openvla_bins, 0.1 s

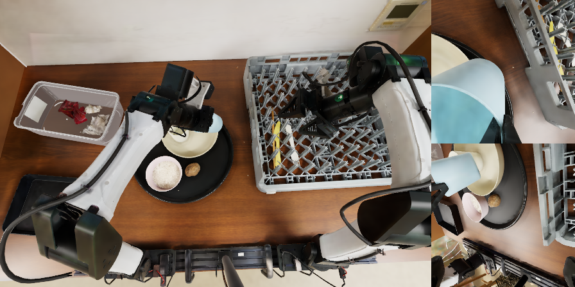R 197 -54 589, -65 25 71, 74 39 54, 91. L -19 -65 664, 49 4 87, 85 18 -49, 4. Camera 794, 0 -37 -93

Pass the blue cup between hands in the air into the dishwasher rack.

128 128 128 128 128 128 255 127 130 123 132 140 121 0
